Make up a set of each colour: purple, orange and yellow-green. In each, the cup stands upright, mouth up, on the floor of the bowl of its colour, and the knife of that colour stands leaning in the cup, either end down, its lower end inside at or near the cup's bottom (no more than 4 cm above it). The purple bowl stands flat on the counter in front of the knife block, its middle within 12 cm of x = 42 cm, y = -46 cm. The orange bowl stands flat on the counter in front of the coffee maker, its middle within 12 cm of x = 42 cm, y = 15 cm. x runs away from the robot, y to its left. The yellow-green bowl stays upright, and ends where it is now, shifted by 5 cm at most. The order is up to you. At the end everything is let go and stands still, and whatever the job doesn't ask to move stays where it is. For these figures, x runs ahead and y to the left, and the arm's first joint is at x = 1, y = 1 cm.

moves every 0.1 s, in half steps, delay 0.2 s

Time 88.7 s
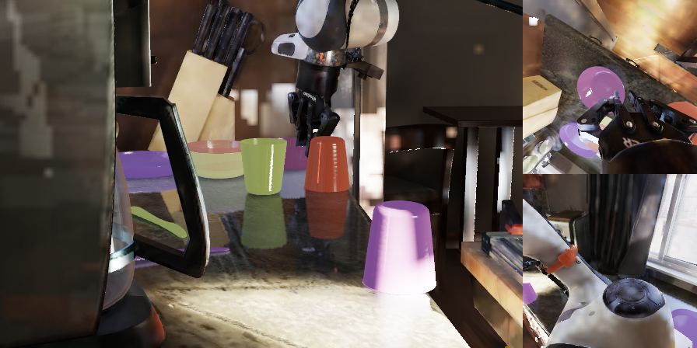C511 R522562612488596524549526417029e587430525

hold
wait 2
R504482496
R505462494
R482450478497504500500
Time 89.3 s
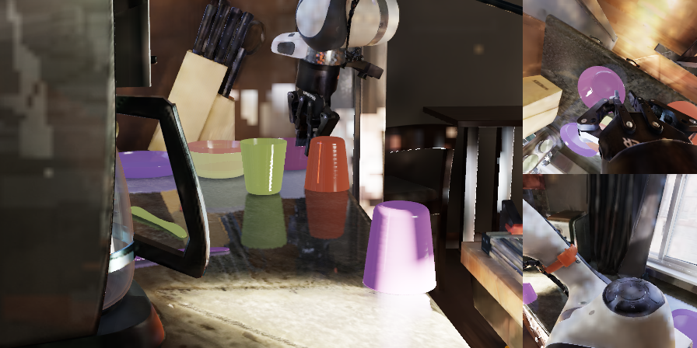C511 R522561613488596524549527417029e588430524

R457444458494508500500
R446450450494510500500
R433464446494510500500
R427478446496512499500
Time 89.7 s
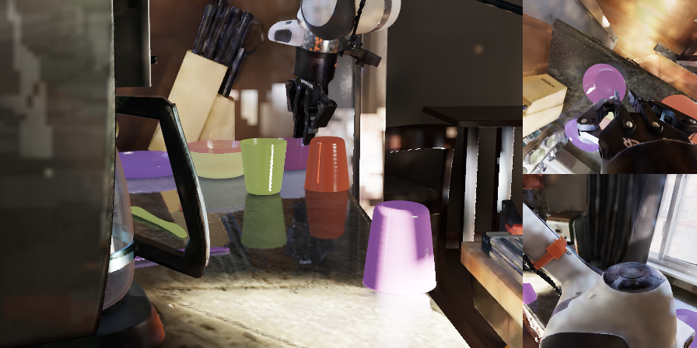C511 R518554610489596524547526416029e592428523

R423486448496514499500
R416490447497514497500
R413494447497514497500
R416498453498514496500
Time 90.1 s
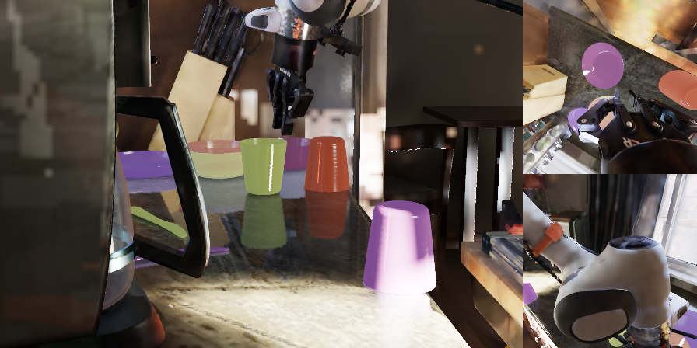C511 R508550601488597522541525412029e592427521

R436504469500510494500
R444508475500510494500
R450510481500508494500
R452508481500508494500
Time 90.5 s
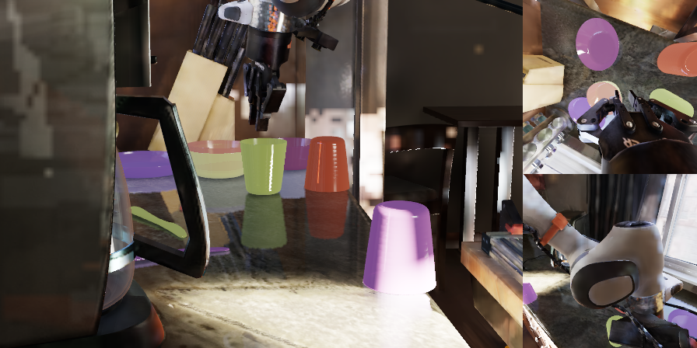C511 R498547595489597522536524410029e590428520

R455510481500506494500
R458510481500506494500
R464512483498504496500
R465512484
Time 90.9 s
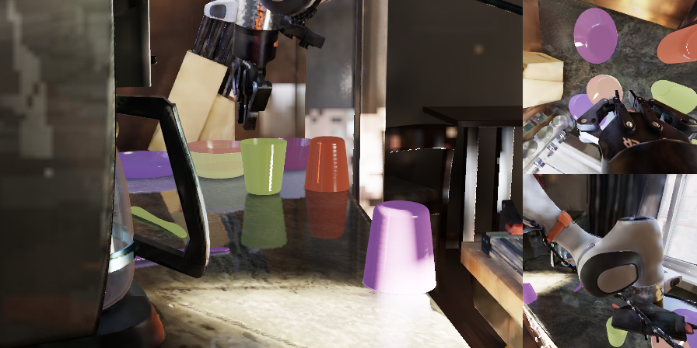C511 R494546592490597522532524409029e587429519

R468514484
R470514483498504496500
R468514482498504496500
R472514483
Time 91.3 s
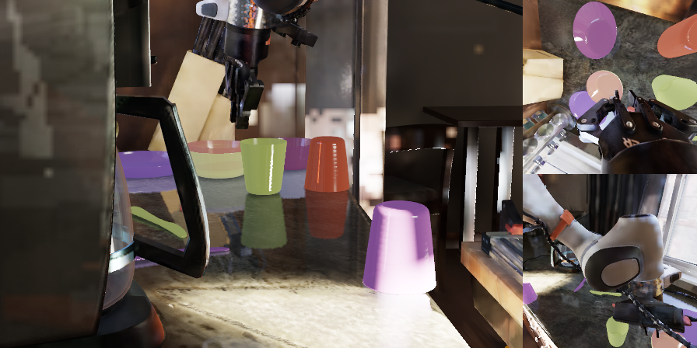C511 R491546591490597523531525408029e585429518

R477516487
R481516491
R484516491
R484516491
